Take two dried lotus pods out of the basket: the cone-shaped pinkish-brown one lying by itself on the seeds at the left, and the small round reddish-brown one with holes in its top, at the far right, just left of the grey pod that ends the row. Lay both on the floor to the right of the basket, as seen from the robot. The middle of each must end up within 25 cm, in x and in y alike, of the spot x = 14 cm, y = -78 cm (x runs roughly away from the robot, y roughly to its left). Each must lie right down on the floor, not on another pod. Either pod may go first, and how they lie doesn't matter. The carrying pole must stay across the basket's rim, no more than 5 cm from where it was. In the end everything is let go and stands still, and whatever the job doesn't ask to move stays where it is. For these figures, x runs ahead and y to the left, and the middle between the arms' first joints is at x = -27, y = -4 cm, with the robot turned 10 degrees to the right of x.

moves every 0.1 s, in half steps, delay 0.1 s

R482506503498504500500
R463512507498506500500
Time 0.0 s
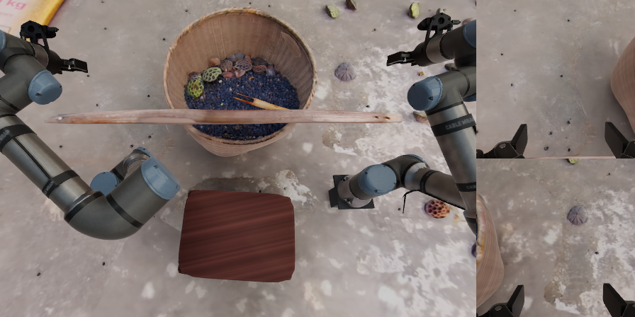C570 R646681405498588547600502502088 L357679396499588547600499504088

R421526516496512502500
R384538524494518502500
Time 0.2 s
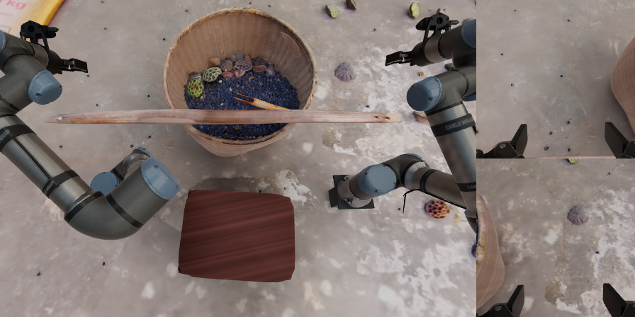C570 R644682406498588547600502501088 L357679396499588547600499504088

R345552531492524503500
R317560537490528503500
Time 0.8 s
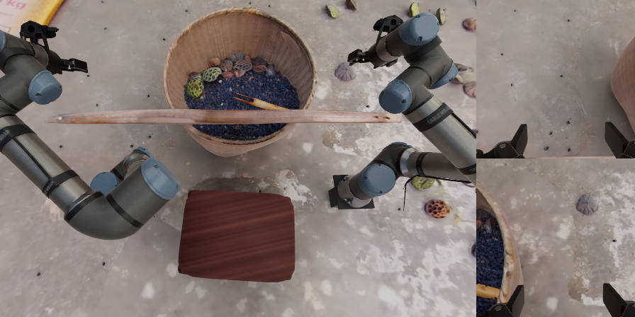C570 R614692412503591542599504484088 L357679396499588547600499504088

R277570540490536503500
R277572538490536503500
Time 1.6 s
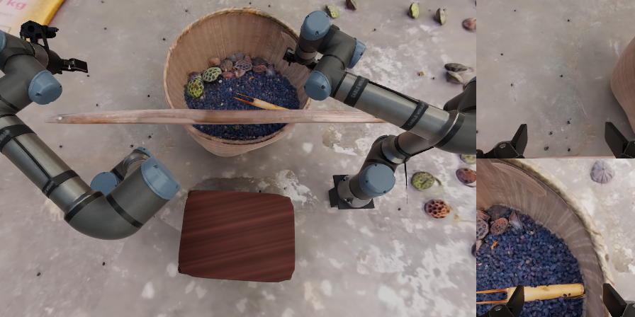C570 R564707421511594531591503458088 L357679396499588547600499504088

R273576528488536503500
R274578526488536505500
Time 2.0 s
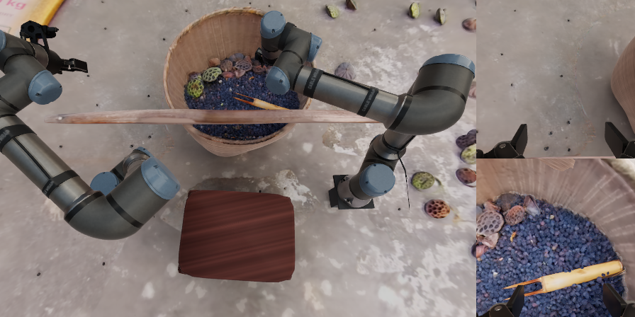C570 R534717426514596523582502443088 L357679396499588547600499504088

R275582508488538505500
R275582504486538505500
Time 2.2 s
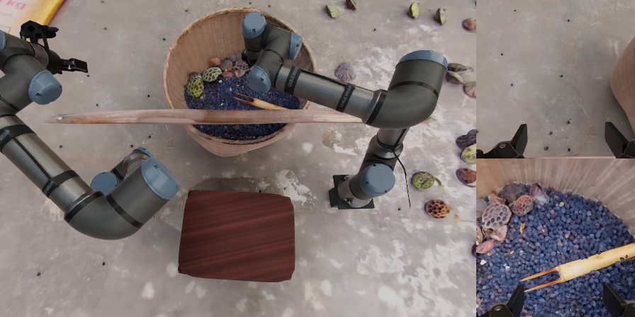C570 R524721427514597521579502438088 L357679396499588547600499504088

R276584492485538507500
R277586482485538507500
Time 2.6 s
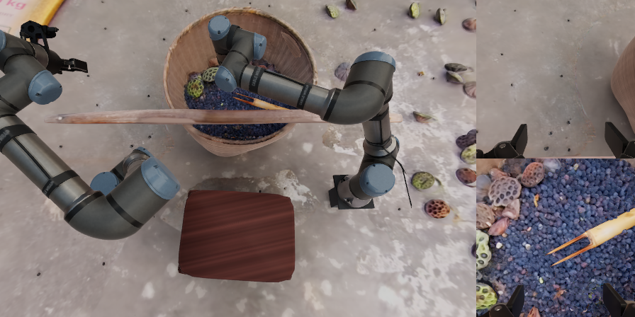C570 R493731427514598512566499425088 L357679396499588547600499504088

R295592427486540505500
R304592410486540503500
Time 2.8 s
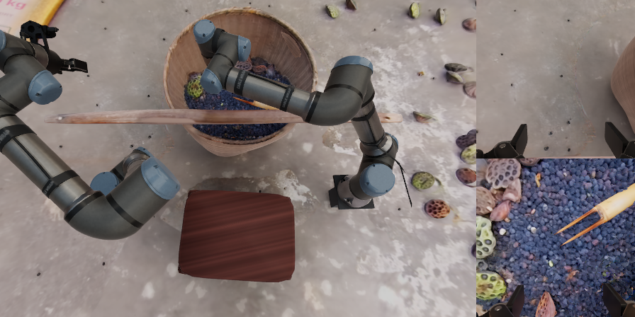C570 R480737424513599508560498420088 L357679396499588547600499504088

R334598404488534501500
R362602406490530497500
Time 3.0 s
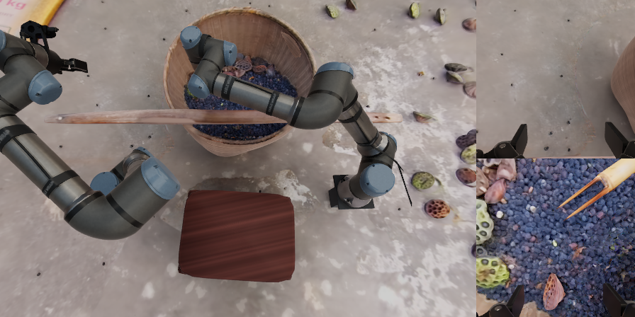C570 R468742419513599504553496415088 L357679396499588547600499504088

R407600429494522498500
R443594454496514498500
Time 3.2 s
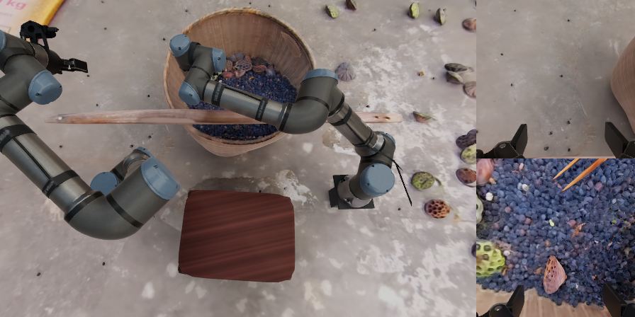C570 R459748414513599501547494412088 L357679396499588547600499504088

R470570474498508498500
R485546487
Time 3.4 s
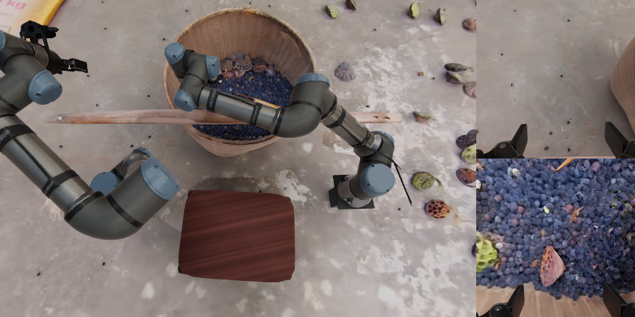C570 R455753410514599499544493410088 L357679396499588547600499504088

R494530494
R498518496
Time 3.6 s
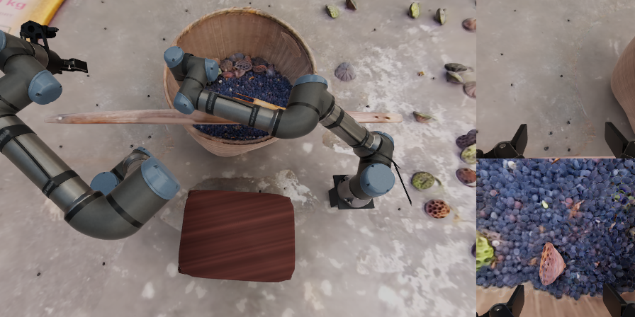C570 R454756409514599499543493410088 L357679396499588547600499504088

R498510498
R500506498
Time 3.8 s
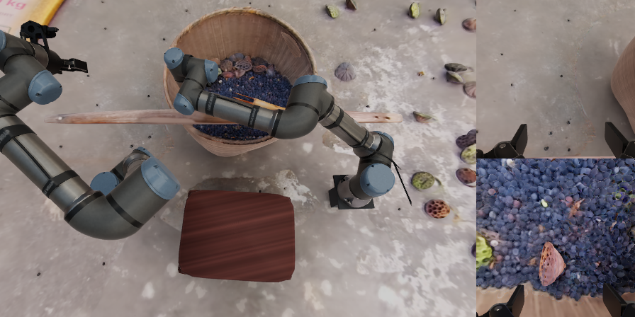C570 R454758409514599499543493410088 L357679396499588547600499504088

hold
hold
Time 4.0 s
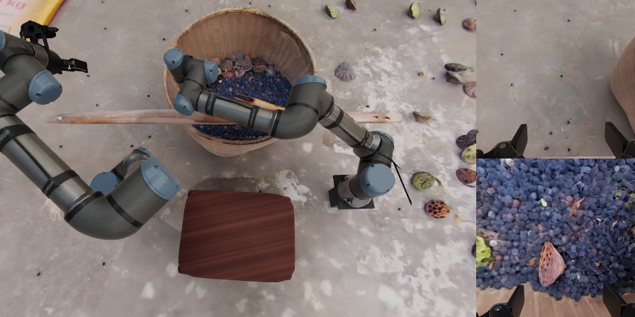C570 R454758409514599499543493410088 L357679396499588547600499504088

hold
hold
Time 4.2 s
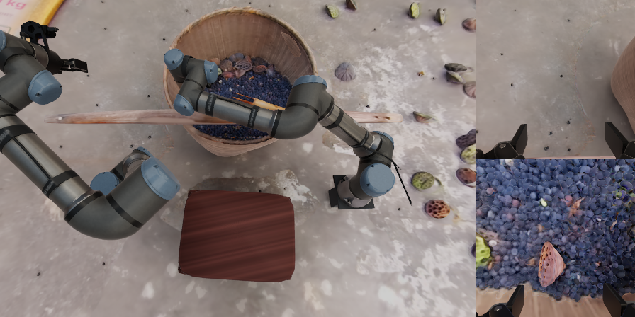C570 R454759409514599499543493410088 L357679396499588547600499504088

hold
R500518506502506500476
R499540512506512500476
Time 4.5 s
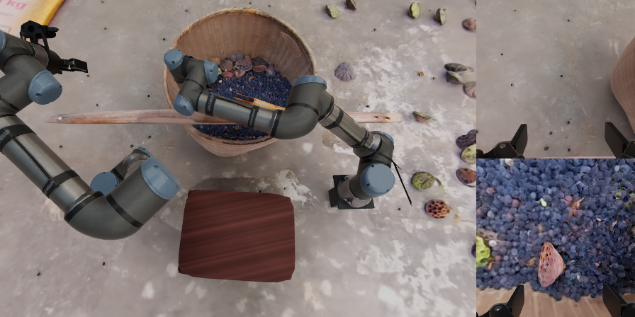C570 R454759409514599499543493410088 L357679396499588547600499504088

R503574518508516501476
R507604521510518499490
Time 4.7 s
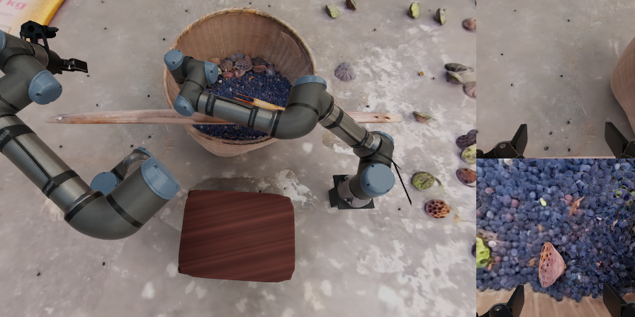C570 R454759409514599499542493409088 L357679396499588547600499504088

R509610519508514499488
R511606515506510500500
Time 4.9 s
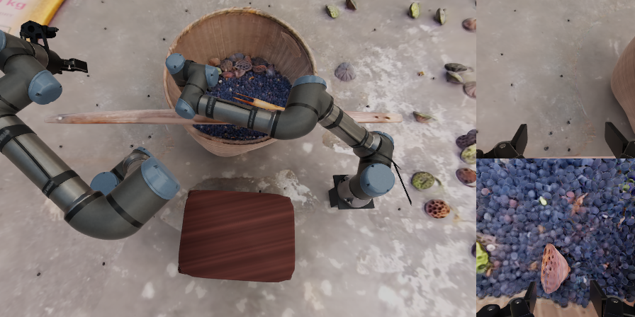C570 R454766410514599501538495408064 L357679396499588547600499504088

R511588511502506500500
R512574507
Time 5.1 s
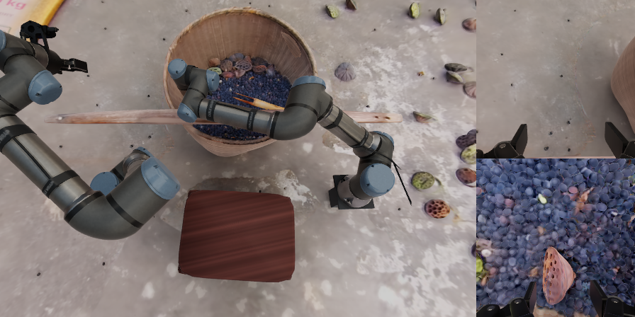C570 R454772411514599502536496407064 L357679396499588547600499504088

R510550507
R506532504
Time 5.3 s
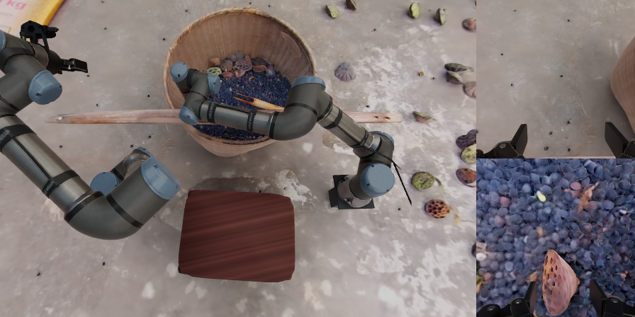C570 R455776411514599502535497406063 L357679396499588547600499504088

R504518502
R502510502
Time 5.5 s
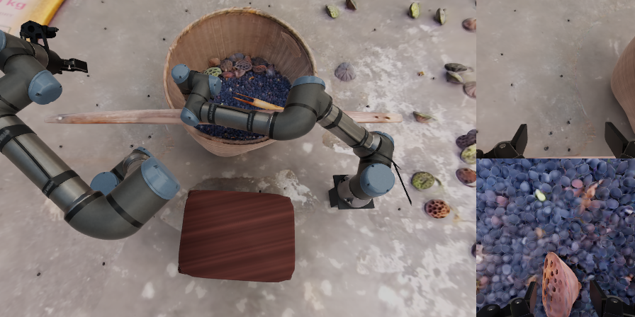C570 R455779412514599502535496406063 L357679396499588547600499504088

R502506502500502500460
R502504502500502500460
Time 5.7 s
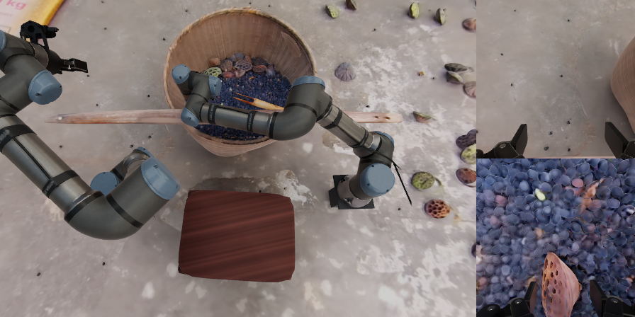C570 R455780412514599501535496406063 L357679396499588547600499504088

R502502502500502500460
hold
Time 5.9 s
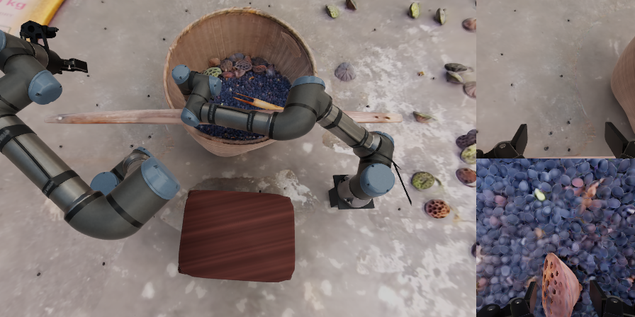C570 R455780412514599501534496406063 L357679396499588547600499504088

R500500502500500500460
R500500500500500500461
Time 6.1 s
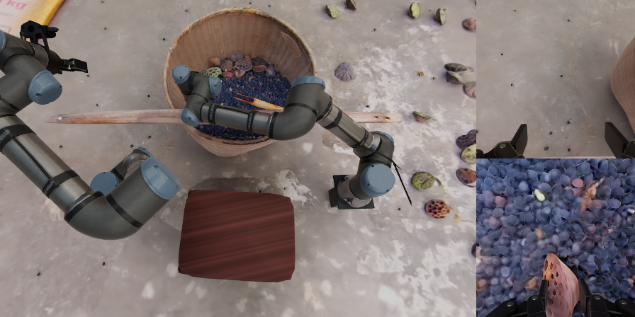C570 R455780412514599501534496406038 L357679396499588547600499504088

R500500500500500500464
R500498500500500500464
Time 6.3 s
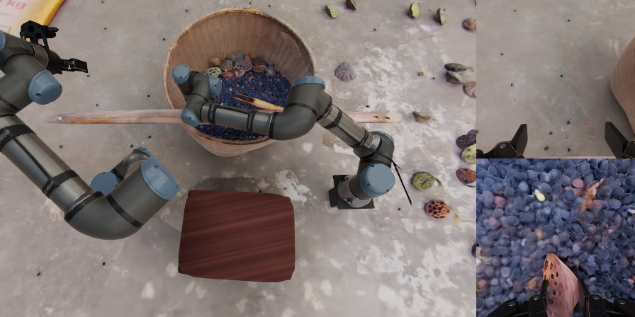C570 R456780412514599501534496406036 L357679396499588547600499504088

R500480500500500500464
R500460500
R517420509
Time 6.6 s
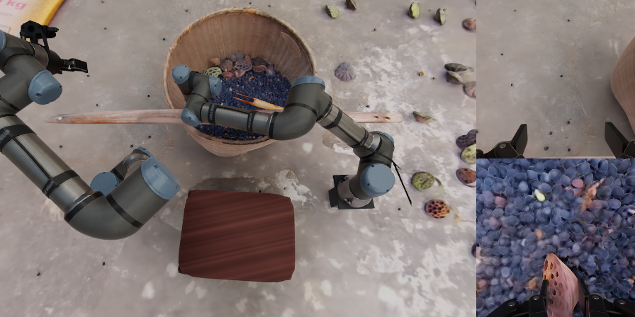C570 R456780412515599501534496406036 L357679396499588547600499504088

R535384517
R568356529
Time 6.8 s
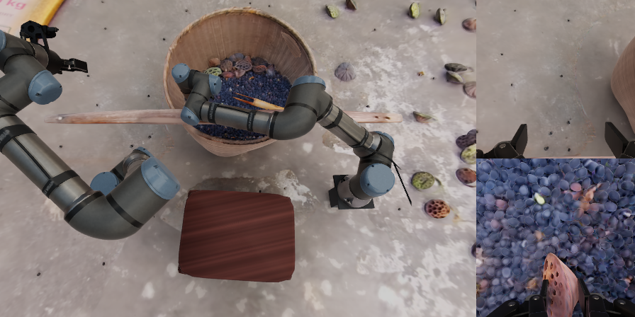C570 R456777412515599501534496406036 L357679396499588547600499504088

R596342537
R600362535
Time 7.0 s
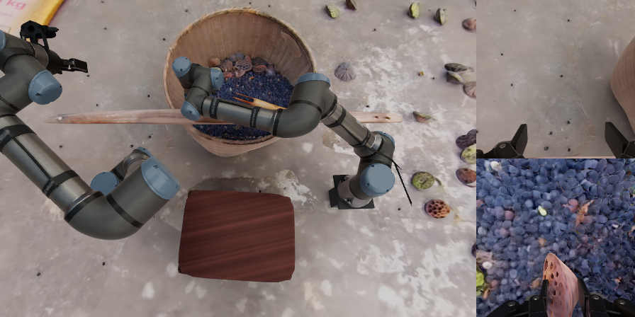C570 R459769414515599501534496406036 L357679396499588547600499504088

R594382531
R567418521
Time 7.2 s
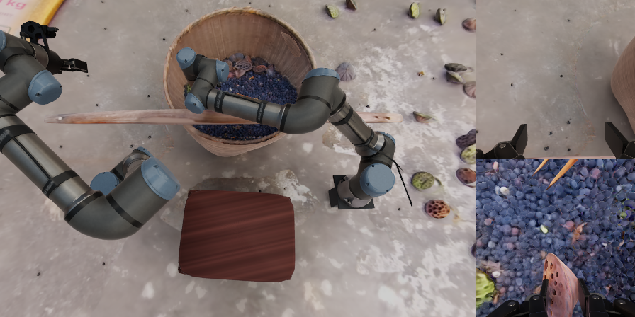C570 R466760416515599501534496406036 L357679396499588547600499504088

R543448511
R524470506
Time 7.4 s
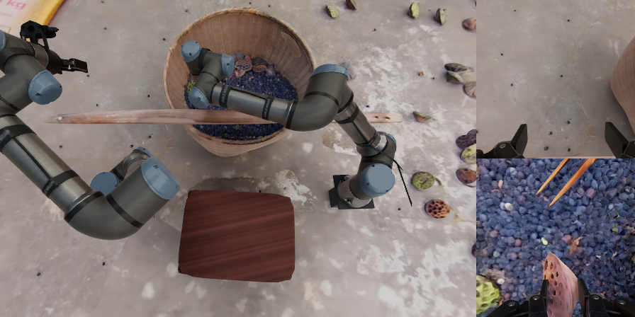C570 R470755417515599501534496406036 L357679396499588547600499504088

R512482503
R506488502
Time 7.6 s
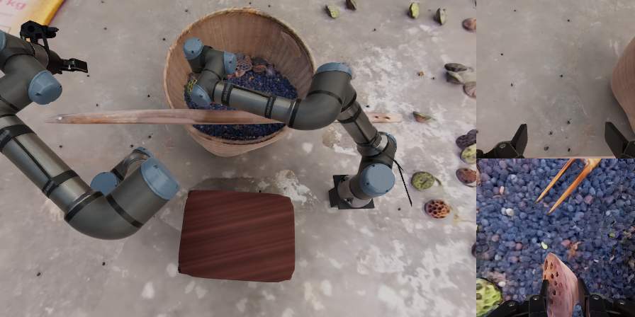C570 R472753418515599501534496406036 L357679396499588547600499504088

R504492500
R502494500
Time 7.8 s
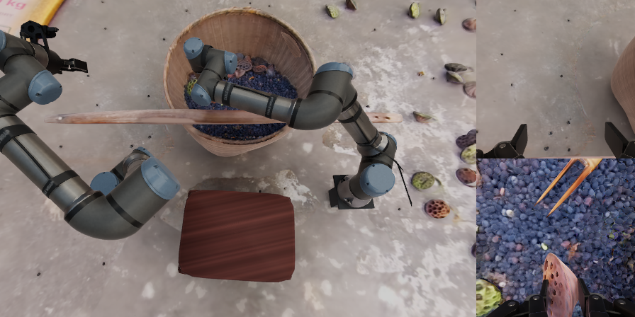C570 R472753418515599501534496406036 L357679396499588547600499504088

R502496500
hold
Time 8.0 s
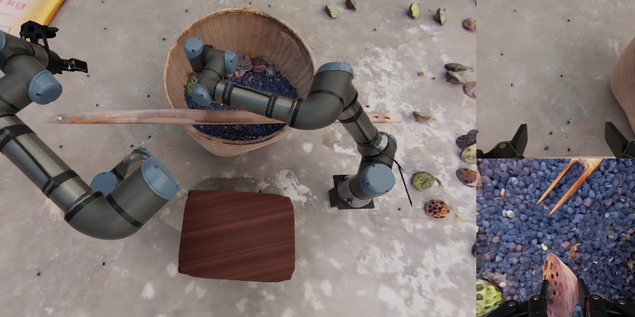C570 R473752418514599501534496406036 L357679396499588547600499504088

hold
hold
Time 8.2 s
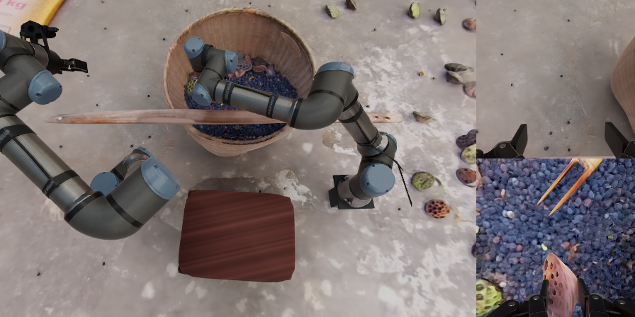C570 R473752418514599501534496406036 L357679396499588547600499504088

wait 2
R514488503
R529474508
R569444515
R603416521
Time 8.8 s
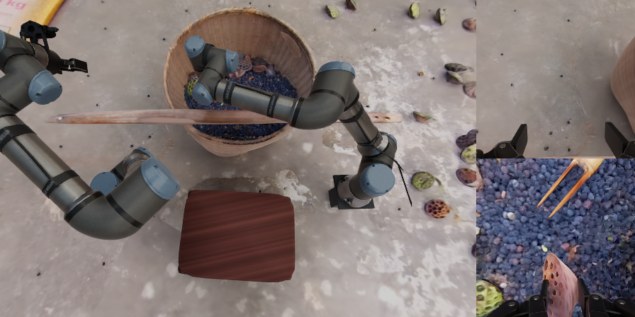C570 R474751418514599501534496406036 L357679396499588547600499504088

R641392526
R668376528
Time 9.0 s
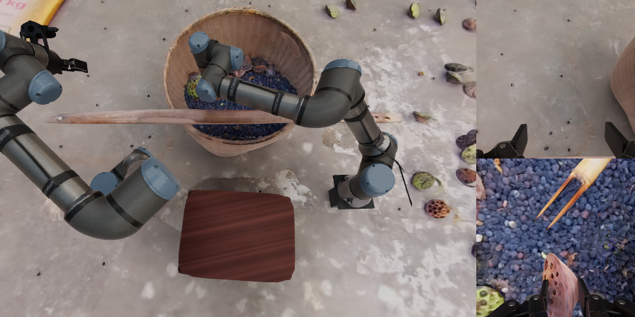C570 R479746420514599501534496406036 L357679396499588547600499504088

R687370527
R699368524
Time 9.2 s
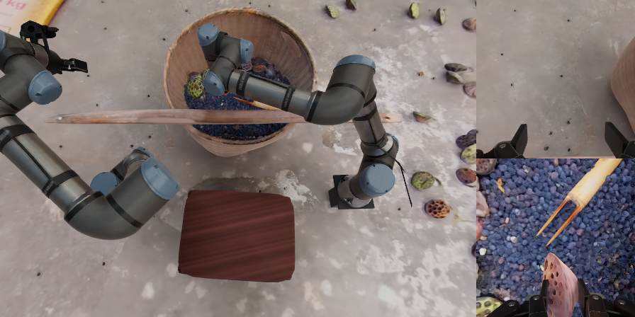C570 R489739422514599501534496406036 L357679396499588547600499504088

R707370523
R713374519
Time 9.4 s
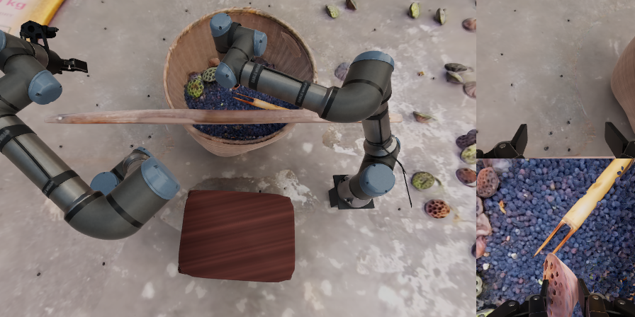C570 R501730423514599501534496406036 L357679396499588547600499504088

R717380517
R721384516
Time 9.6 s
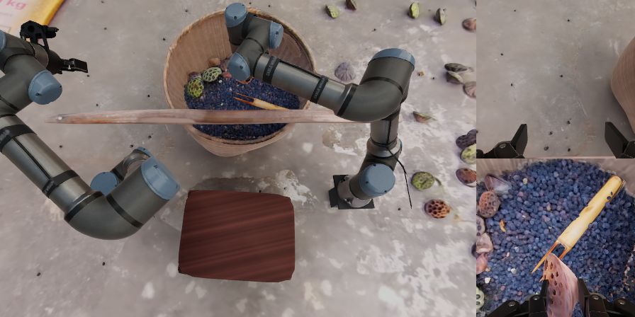C570 R513723425514599501534496406036 L357679396499588547600499504088

R726392514
R728398514
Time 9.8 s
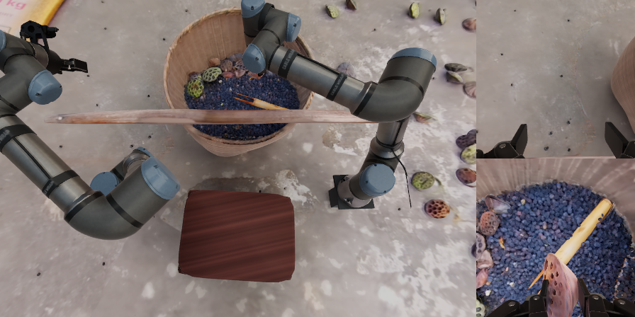C570 R523717426514599501534496406036 L357679396499588547600499504088

R732410513
R736420513
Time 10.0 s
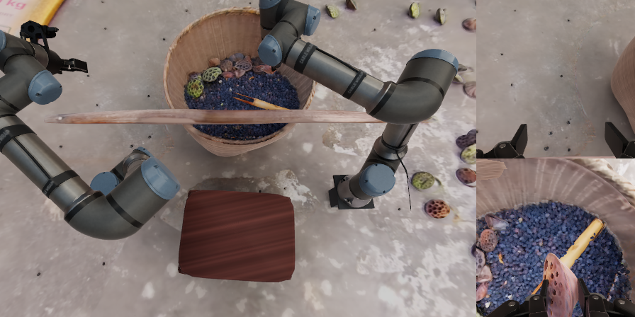C570 R540709427514599501534497406036 L357679396499588547600499504088

R740436513
R744450513
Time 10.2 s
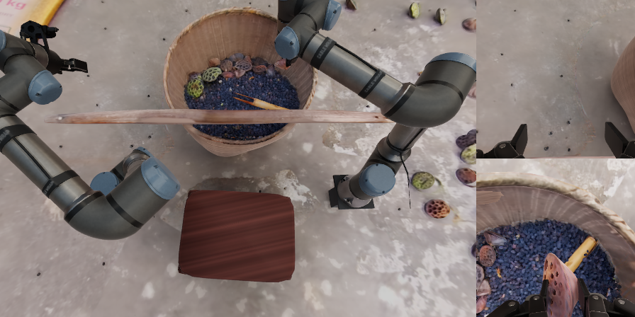C570 R554704428514599501534497406036 L357679396499588547600499504088

R746476515
R745498517
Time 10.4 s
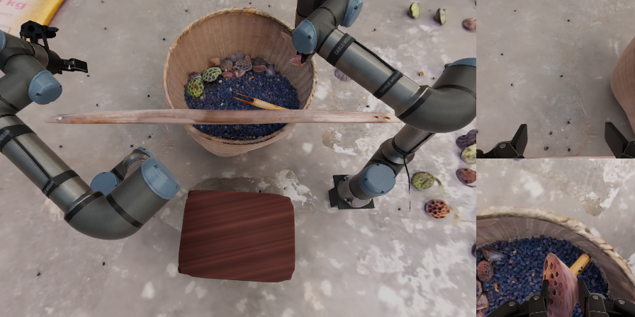C570 R569700429514599501534497406036 L357679396499588547600499504088

R741534521
R735562525
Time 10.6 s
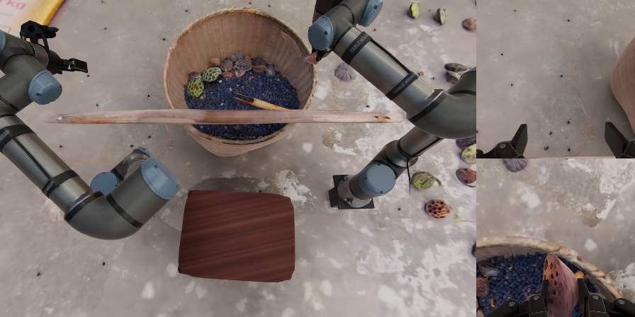C570 R584700430514599501534496406036 L357679396499588547600499504088

R721596528
R708622529502500500490
